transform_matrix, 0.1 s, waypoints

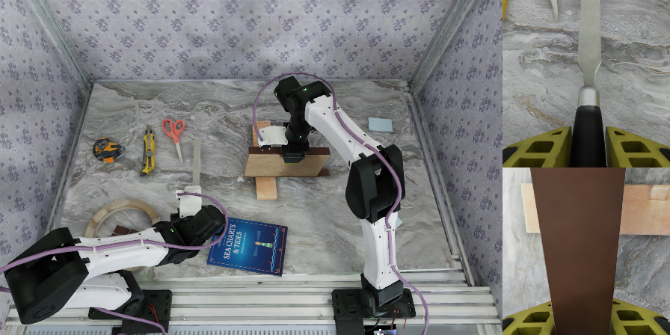R 375 -103 127, -1 12 -99, 100 7 0, 22. L 237 154 67, 76 5 -65, 7 -100 0, 20. Camera -144 3 971, 49 0 -87, 0 -100 0
right matrix: -0.068 0.998 -0.008 0.375 0.990 0.068 0.124 -0.103 0.124 0.001 -0.992 0.127; gripper: 0.022
left matrix: 0.646 0.067 0.760 0.237 0.046 -0.998 0.049 0.154 0.762 0.004 -0.648 0.067; gripper: 0.020

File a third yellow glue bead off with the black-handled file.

right gripper: 0.000
left matrix: 0.636 0.157 0.756 0.184 0.069 -0.987 0.147 0.195 0.769 -0.041 -0.638 0.067; gripper: 0.000
